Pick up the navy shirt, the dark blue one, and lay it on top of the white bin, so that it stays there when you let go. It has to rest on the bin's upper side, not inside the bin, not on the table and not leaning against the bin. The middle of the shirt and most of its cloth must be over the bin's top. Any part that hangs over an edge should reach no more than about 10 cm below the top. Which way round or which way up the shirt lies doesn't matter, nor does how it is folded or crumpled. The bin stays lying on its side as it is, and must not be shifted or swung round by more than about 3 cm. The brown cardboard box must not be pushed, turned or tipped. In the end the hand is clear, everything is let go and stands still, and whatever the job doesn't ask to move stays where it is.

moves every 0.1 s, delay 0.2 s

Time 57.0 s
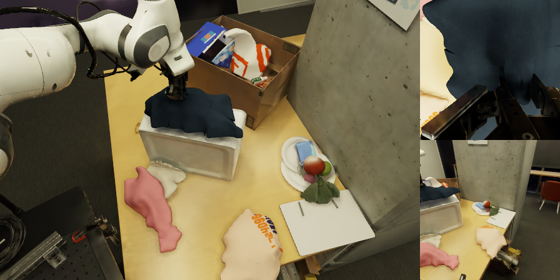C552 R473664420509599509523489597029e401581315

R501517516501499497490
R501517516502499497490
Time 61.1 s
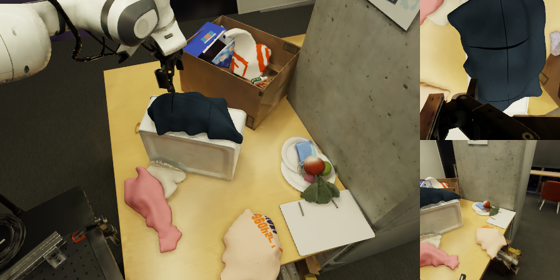C552 R470645419511599511523487597089e396572311

R492503495
R495506498
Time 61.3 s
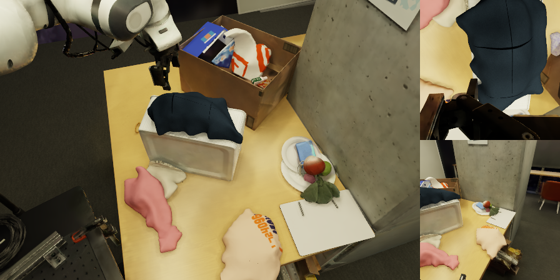C552 R468642416511599511523487597089e394568308

R497505501
R498502502
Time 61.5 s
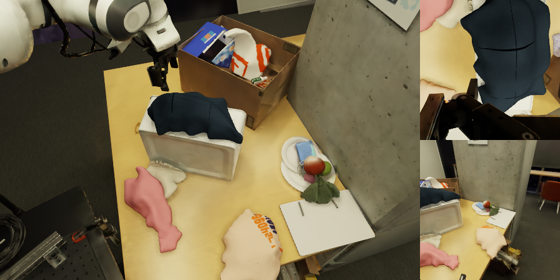C552 R467642415511599510523488597089e394567307

R500499503
R501498503
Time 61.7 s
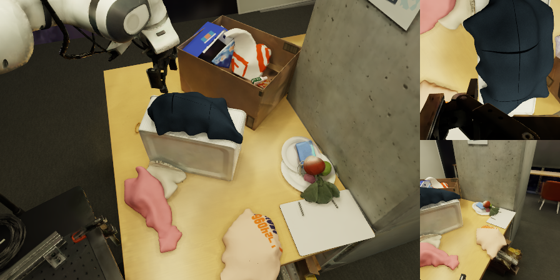C552 R466643414510599509522489597089e393567307

R502498502
R502499501
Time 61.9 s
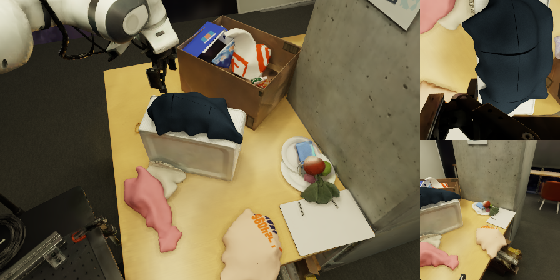C552 R466643415510599510522488597089e393567307

hold
hold
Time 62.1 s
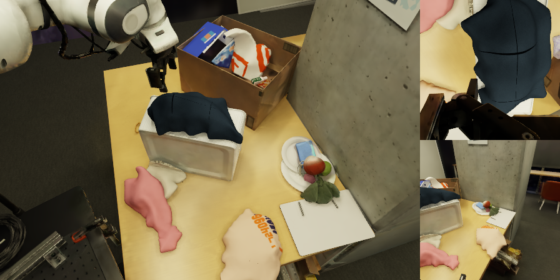C552 R466643415511599510522488597089e393566307

hold
hold
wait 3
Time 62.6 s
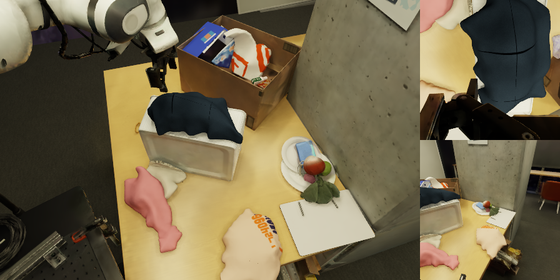C552 R466643415511599510522487597089e393566307

hold
hold
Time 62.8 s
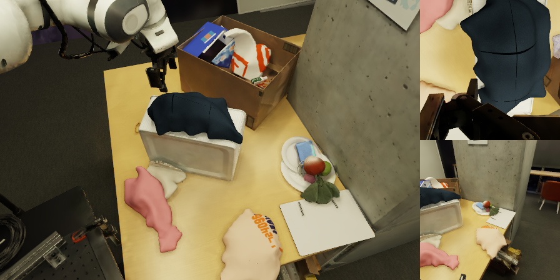C552 R466643415511599510522487597089e393566307

hold
hold
hold
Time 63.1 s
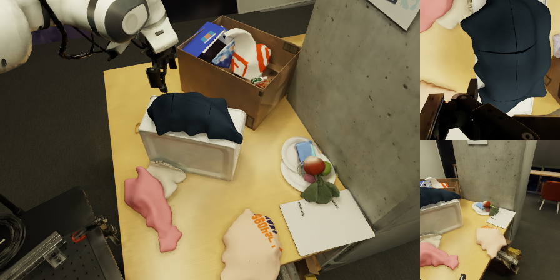C552 R466643415511599510523488597089e393566307

hold
hold
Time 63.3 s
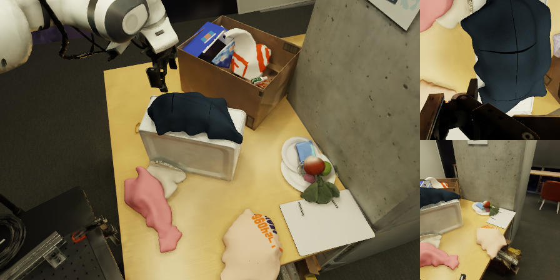C552 R466643415511599510523488597089e393566307

done
